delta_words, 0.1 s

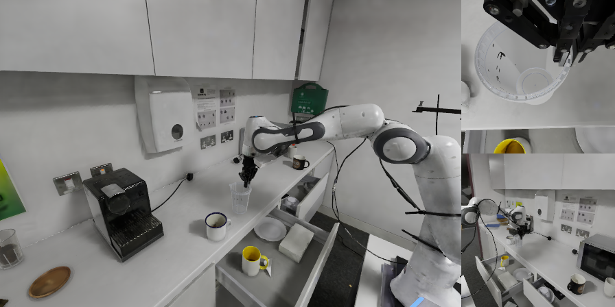R 88 486 795, -8 99 -6, 67 10 73, 8. Camera 628, 1 37 93, 100 -1 0

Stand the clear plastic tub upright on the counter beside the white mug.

R left 3 down 6 away 9 tipnear 1 ccw 2 close 8
